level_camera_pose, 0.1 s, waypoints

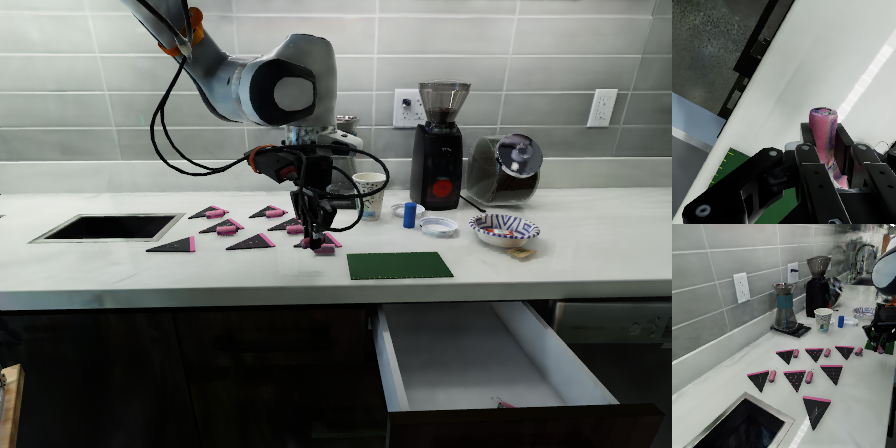R -45 291 630, -1 100 1, -54 -1 84, 19. Camera 351, 0 38 93, 100 0 0
R489573408499600501446499584019

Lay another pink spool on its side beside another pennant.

R475571412500600500461500592000
